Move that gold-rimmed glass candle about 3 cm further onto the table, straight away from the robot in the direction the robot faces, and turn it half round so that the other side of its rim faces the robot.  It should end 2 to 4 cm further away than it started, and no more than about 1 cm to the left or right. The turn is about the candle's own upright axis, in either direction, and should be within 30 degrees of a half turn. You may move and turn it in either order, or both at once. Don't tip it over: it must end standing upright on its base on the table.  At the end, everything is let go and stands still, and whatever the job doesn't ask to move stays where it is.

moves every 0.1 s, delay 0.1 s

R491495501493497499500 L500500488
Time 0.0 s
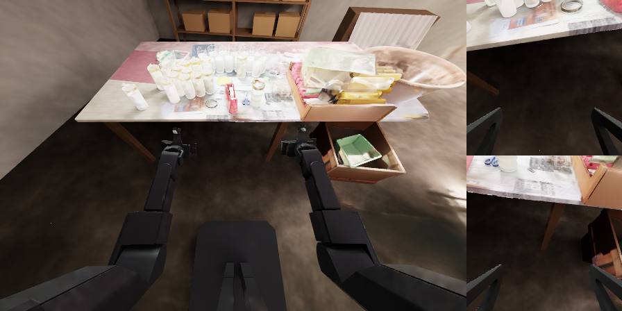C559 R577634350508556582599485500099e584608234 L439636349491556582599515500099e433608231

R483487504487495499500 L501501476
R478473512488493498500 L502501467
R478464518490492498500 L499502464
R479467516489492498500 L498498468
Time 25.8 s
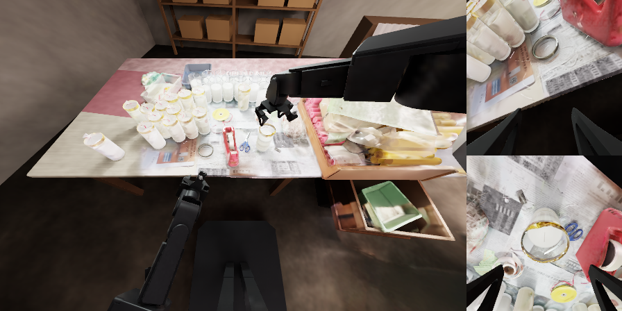C560 R541608359501600500413501451099e585519310 L462634302494556583586545477056e436602190

L531501507500505505487
L534506506498507509486
L544505509498509508492
L532503508500506505500
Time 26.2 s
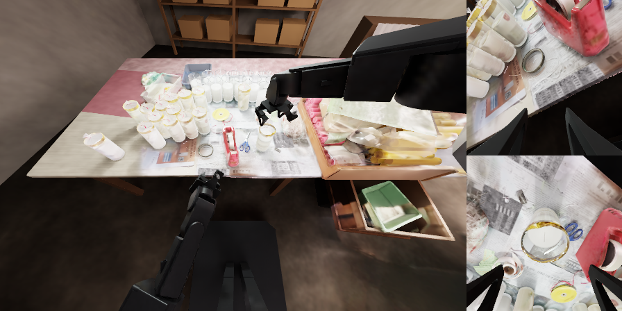C560 R541608359501600500413501451099e585519310 L474633304495555583578554469042e440605195

L530504508499506505486
L533507509498507509486
L543505513499509509492
L532504510500506505500
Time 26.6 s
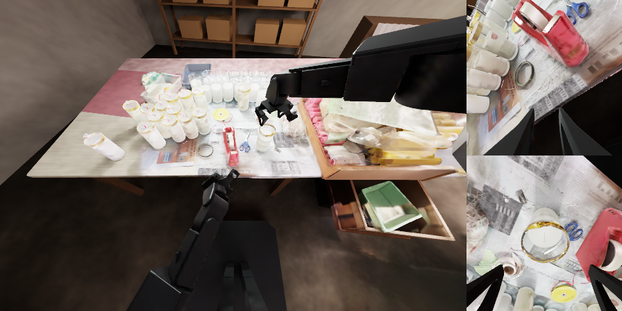C560 R541608359501600500413501451099e585519310 L485634307496555583569562462027e444607202

L530506510499506506487e505506526
L531509512498507509487e504506533
L540506519500510510492
L525505513500506507500
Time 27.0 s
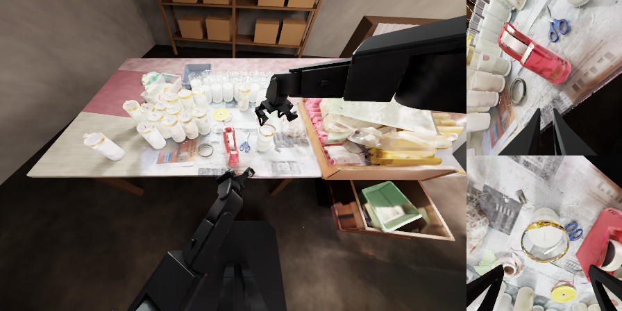C560 R541608359501600500413501451099e585519310 L497635312498555583559568456013e447609212

L528509512498506506500
L530511516498508510500
L536509525499509511500e511501547
L526504518500506506500e505500538
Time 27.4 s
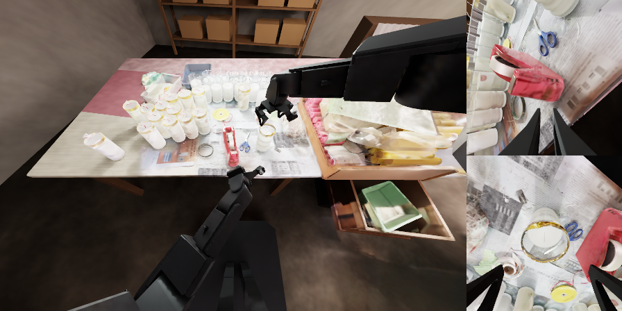C560 R541608359501600500413501451099e585519310 L507637317498556583546574451013e451610222

L522508519500507507500
L522514521498507509500
L526516528498509512500
L521505523500506507500e509494538
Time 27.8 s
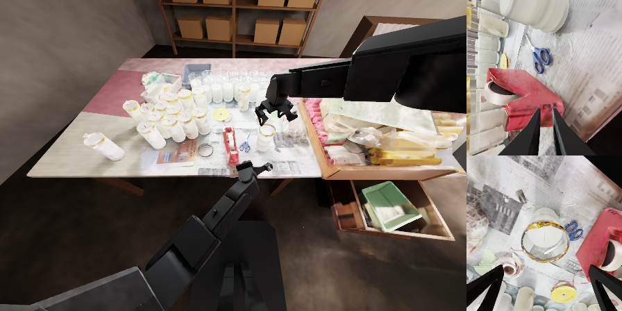C560 R541608359501600500413501451099e585519310 L515641325500557582533577446013e454610236

L515508523499506508500e504492539
L513515526498509511500
L508516532499508513500
L506511529500508512500
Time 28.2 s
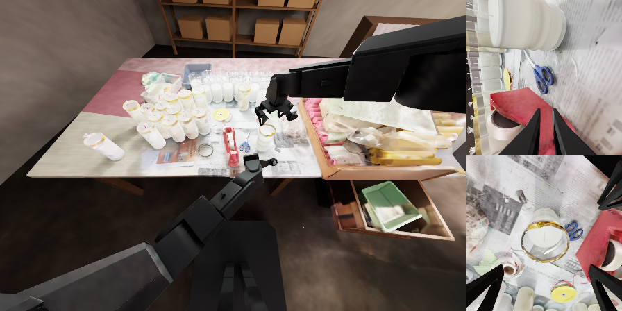C560 R541608359501600500413501451099e585519310 L520643336501557582519580444013e456607251

L508511521499508510500
L505509517499507509500e501487530
L502507516499505508500e500487528
L502504512500504506500
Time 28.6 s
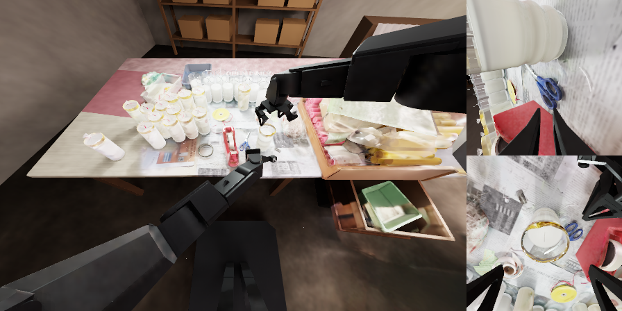C560 R541608359501600500413501451099e585519310 L524646344503558581504581442013e458602262

L496507509500501504500
L497509506
L498506508
L498503511
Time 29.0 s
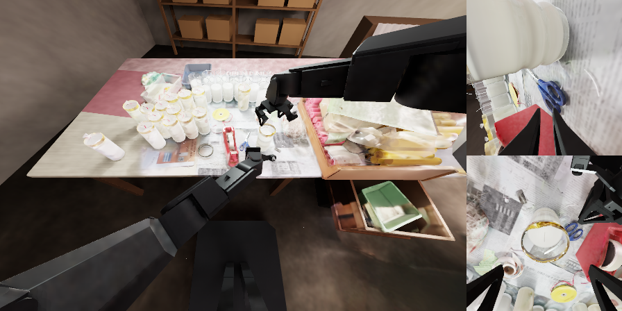C560 R541608359501600500413501451099e585519310 L522648347501558581499581442013e458600266

L499502511e500492515
L500503509e501492515
L500501507
L498503504
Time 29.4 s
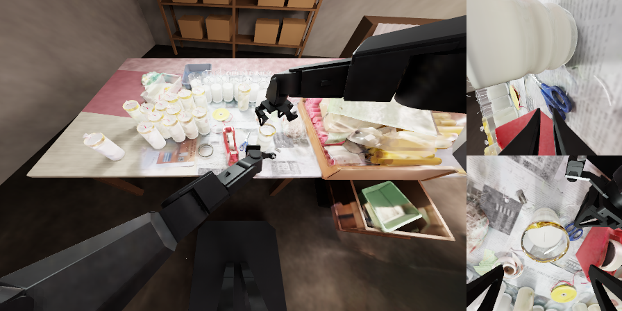C560 R541608359501600500413501451099e585519310 L523648350503558582500582442013e459598270

L499504501
L499503501
hold
hold
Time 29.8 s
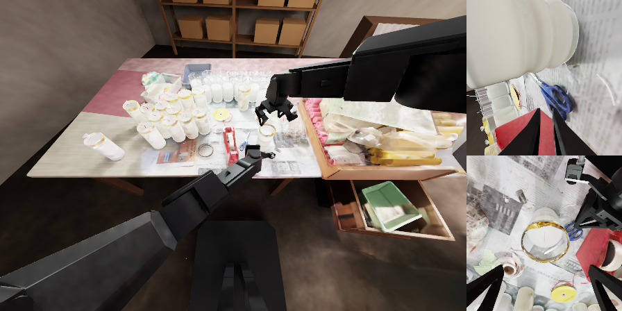C560 R541608359501600500413501451099e585519310 L523648350502558581499582442013e459598270

hold
hold
hold
hold
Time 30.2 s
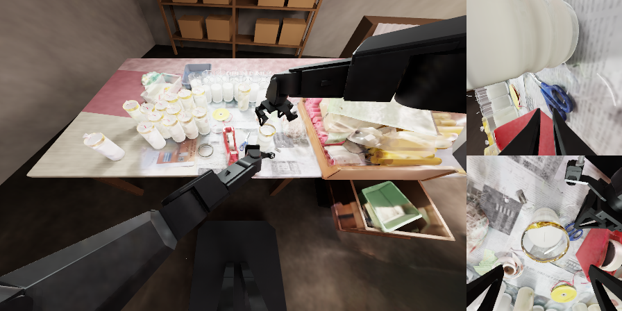C560 R541608359501600500413501451099e585519310 L522648350502558581499581442013e459597271

hold
L499506508501502500500
L497513515502504500500
L493518517501503502500
L495518513499502502500
L501511505
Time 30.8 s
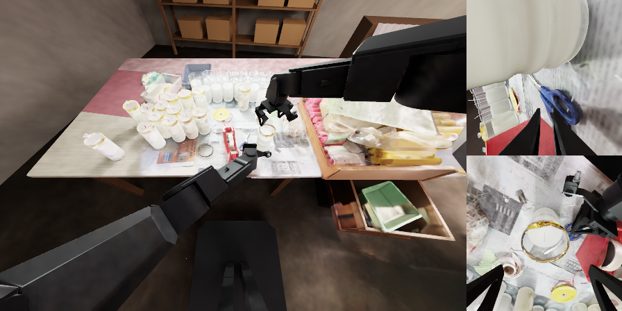C560 R541608359501600500413501451099e585519310 L520653356505557582497582443013e459595274

L502507502
L503506502
L503506501e505495507
L503504500500502501500e502495507
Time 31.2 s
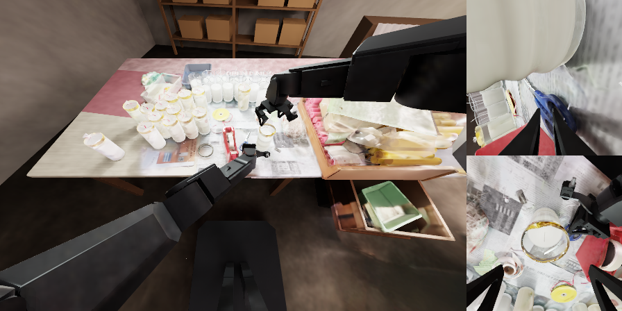C560 R541608359501600500413501451099e585519310 L521656358505557582498582443013e462594276

L505504498500504502500
L505504496500505501500
L507503496500505501500
L507503496500505501500
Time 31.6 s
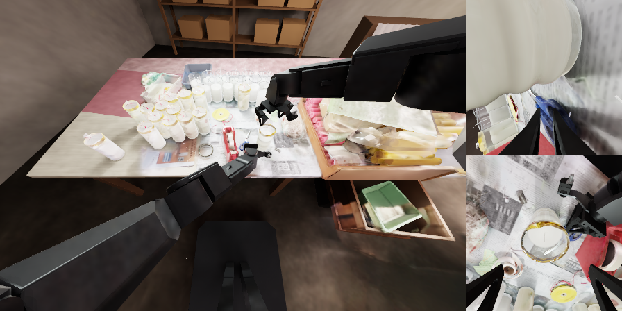C560 R541608359501600500413501451099e585519310 L523656358509557582495582444013e463592278

L507503496499505501500
L506504496499505501500
L507503496500506501500
L504504496500504501500
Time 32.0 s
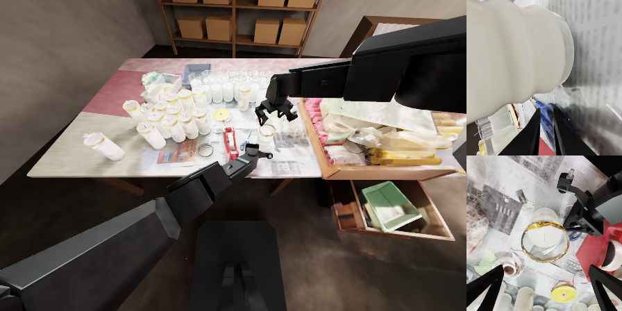C560 R541608359501600500413501451099e585519310 L526656357515557581492582444013e463592279

L501503497
L500503498e500498503
L500503498e500498503
L498503499
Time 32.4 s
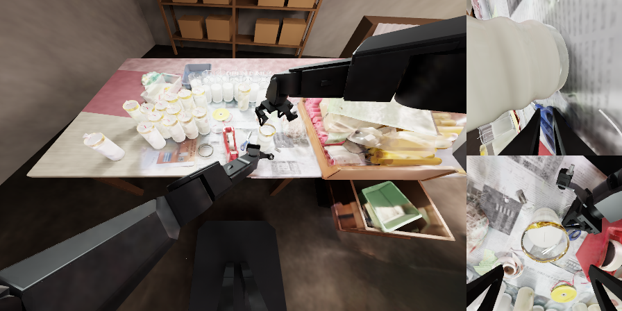C560 R541608359501600500413501451099e585519310 L528656357517557580490582444013e463592279

L495503500
L496502499
L497503499
L497502499
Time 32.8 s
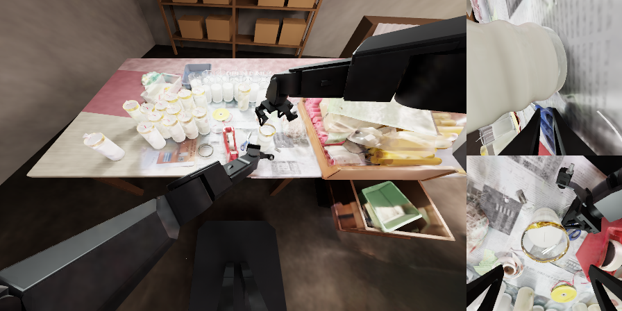C560 R541608359501600500413501451099e585519310 L528656357517557581490582444013e463591280

L497502499
L498502499
L498501500
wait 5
L499494498500499501500
L499488496500499502500
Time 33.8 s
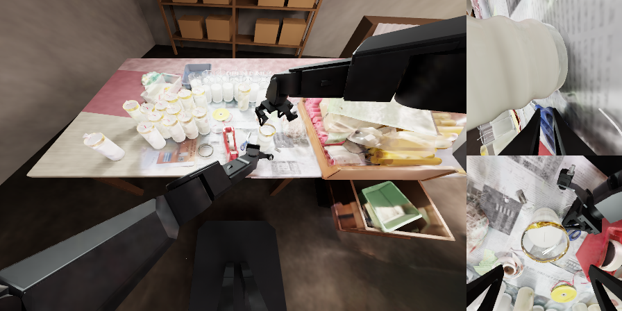C560 R541608359501600500413501451099e585519310 L527656357516557581489582444013e462591280

L496484492501496504500
L500481486502494504500
L504486483501493503500
L500491486501492505500
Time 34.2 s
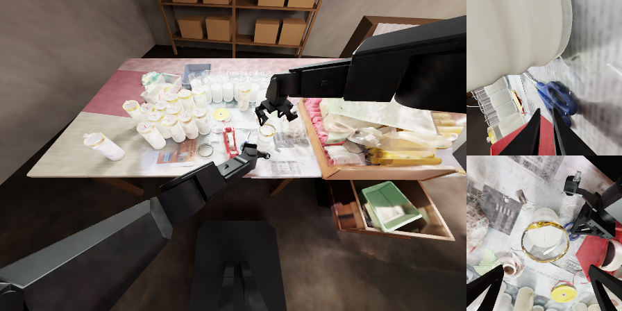C560 R541608359501600500413501451099e585519310 L519653355502558581486581443013e458592279

L494497495500490507500
L496500500500489506500
L501504505499492506500
L506507507498495506500e526487514
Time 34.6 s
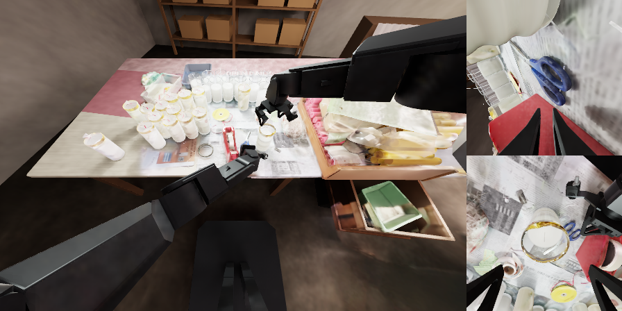C560 R541608359501600500413501451099e585519310 L513653353483557580485579441013e459593278

L506500509499497503500e518488514
L507498511501501502500
L510502506500502501500
L512504502
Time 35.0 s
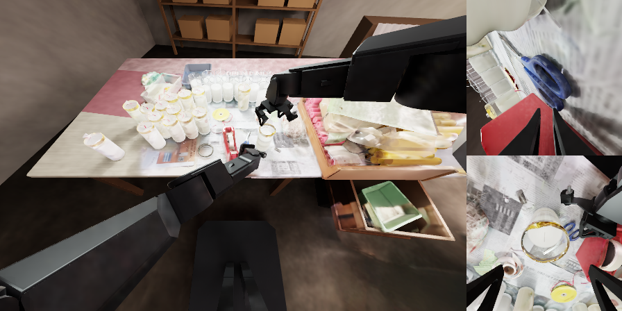C560 R541608359501600500413501451099e585519310 L511655356476557579483577439013e464590281

L512503500
L512502497500503498500
L514501496500504498500
L517501495500505497500
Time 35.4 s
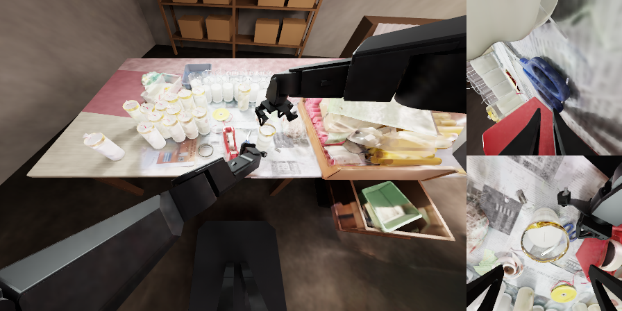C560 R541608359501600500413501451099e585519310 L512656357476557579483578439013e466589282

L519500493500506497500
L519500492500507496500
L518501491500506496500
L516502491500504497500e503500500
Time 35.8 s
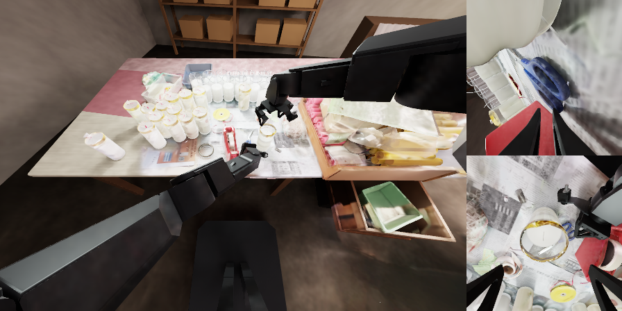C560 R541608359501600500413501451099e585519310 L514655358482556581481578441013e466589282

L515502491500503498500e504499500
L513501493499502499500
L512501494
L512501494
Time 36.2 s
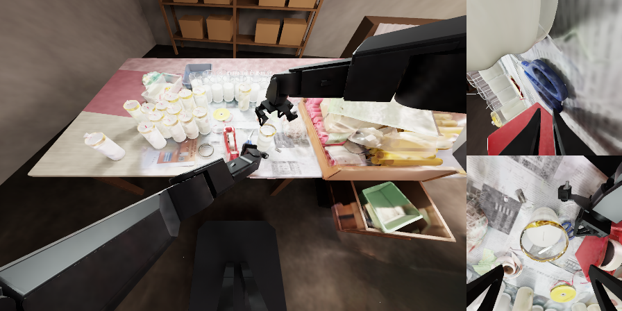C560 R541608359501600500413501451099e585519310 L515656357484555582480579442013e465588283

L512500494499502498500
L510501495
L508502495
L506502496
L507501496
L505502496
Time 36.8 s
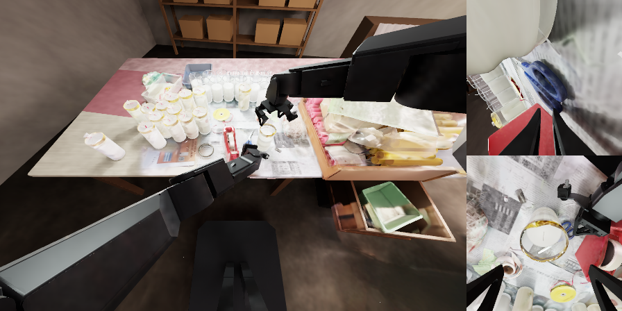C560 R541608359501600500413501451099e585519310 L516656357484556581480579442013e466588283

L505502496
L503502497
L501502498
L499502498
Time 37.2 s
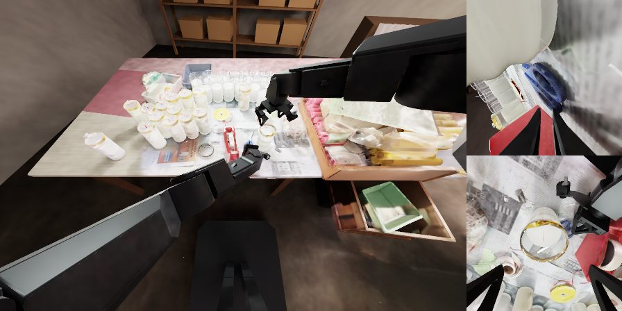C560 R541608359501600500413501451099e585519310 L517656356485556581480579442013e466589282

L499501499
L499502499
L498502499
L499501499
hold
L499501499
L498501500
L498501500
L498496499
L498491497
L500482489
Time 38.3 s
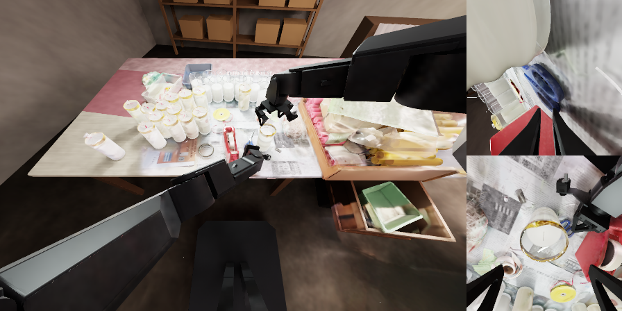C560 R541608359501600500413501451099e585519310 L519656354486558580479578440013e465589282

L498470489503499499500
L503462479504500497500
L508459469504501496500
L509464466503502496500
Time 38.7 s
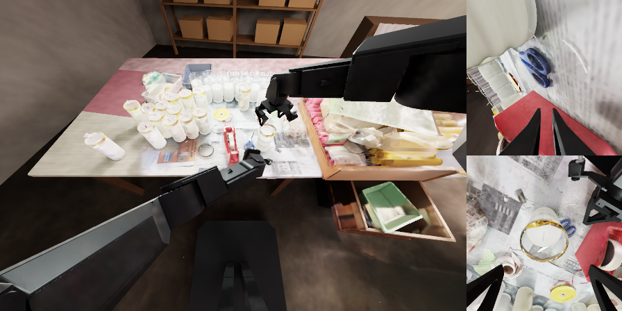C560 R541608359501600500413500451099e585519310 L517650343483559579479576439013e458593277

L506470473503502496500
L502474482503501497500
L499478488503500498500
L499482491503500499500
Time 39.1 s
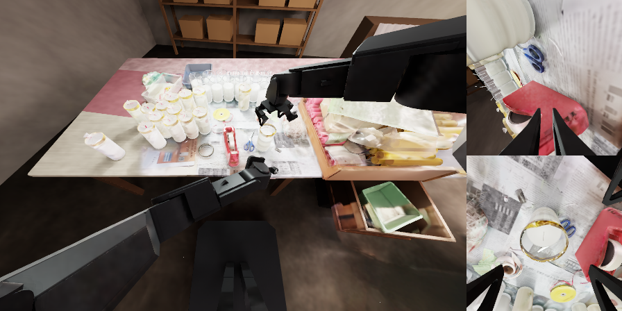C560 R541608359501600500413500451099e585519310 L519643329486559580480577439013e452598270

L499485493503500499500
L498487496503500499500
L497488499503499499500
L497489501503499499500e498504492
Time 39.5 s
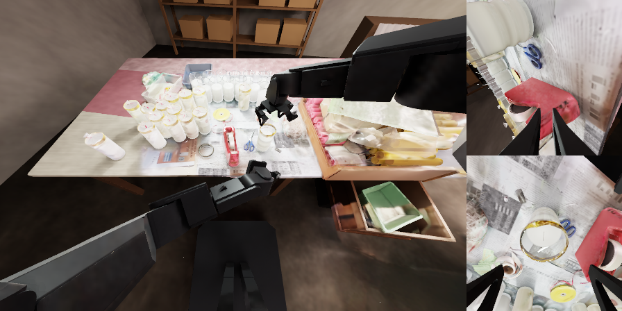C560 R541608359501600500413500451099e585519310 L520640324487559580480577440013e450600267

L497489502503500500500e498505490
L497490501502498499500
L498486505504498498500
L498485507504499499500
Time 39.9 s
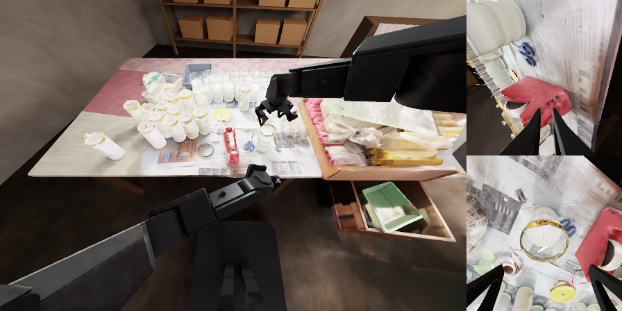C560 R541608359501600500413500451099e585519310 L519641319487560579479576439013e449602263

L498487508504499499500
L498489510504499499500e500501499
L497490511504499500500e500500499
L497491510503498499500
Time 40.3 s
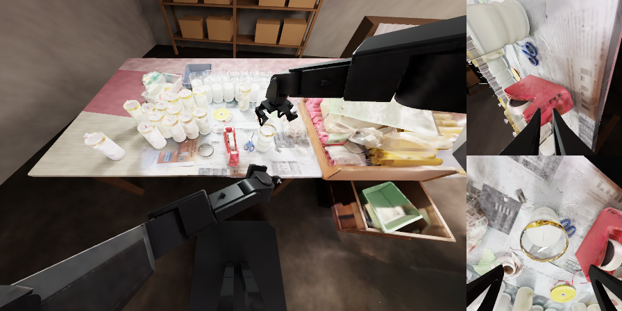C560 R541608359501600500413500451099e585519310 L519640319486559580478577439013e449602262

L498489512504498499500
L498488512504498499500
L499490511503499499500
L501492508
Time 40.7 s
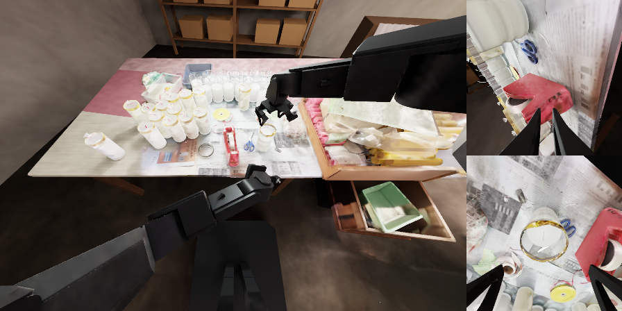C560 R541608359501600500413500451099e585519310 L518639319486559580479577440013e449603261

L500494507
L500495505
L500498502
hold
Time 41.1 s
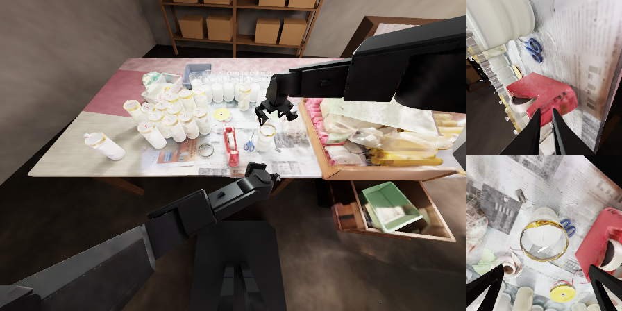C560 R541608359501600500413500451099e585519310 L518638321486557581480578441013e449602262

hold
hold
hold
hold
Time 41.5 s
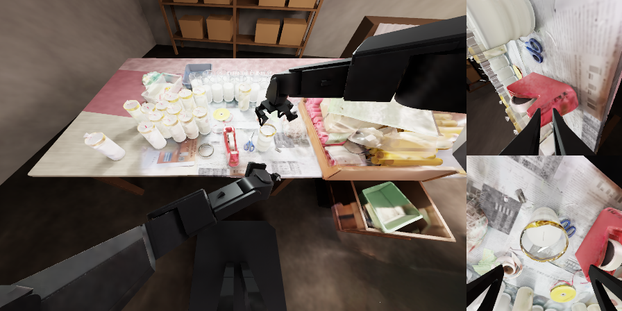C560 R541608359501600500413500451099e585519310 L518637321486557581480578441013e449602262

hold
hold
hold
hold
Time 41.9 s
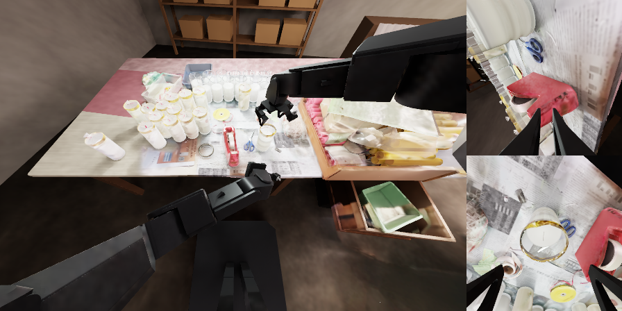C560 R541608359501600500413500451099e585519310 L518637321486557581480578441013e449602262

hold
hold
hold
hold
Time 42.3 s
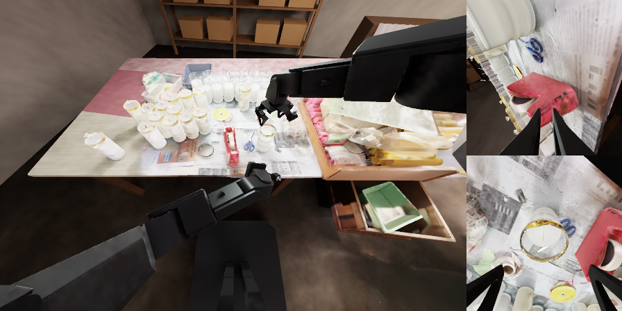C560 R541608359501600500413500451099e585519310 L518637321486557581480578441013e449602262

done
